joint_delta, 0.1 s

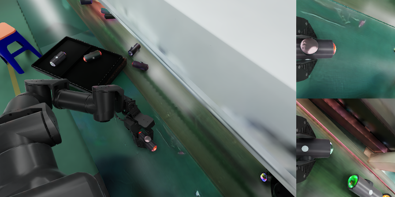R joints -51 -19 33 -54 -93 20 -72, 655 -292 27, 37 -31 -88, -75 -66 -8, 47. L joints 8 59 -14 -141 1 56 -58, 289 168 29, 10 -46 -88, -98 -20 -1, 44. Camera 180 -1 764, 30 43 -85, 82 -57 0

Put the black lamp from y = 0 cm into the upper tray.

R543457494361474541476462 L589512642463543519484466
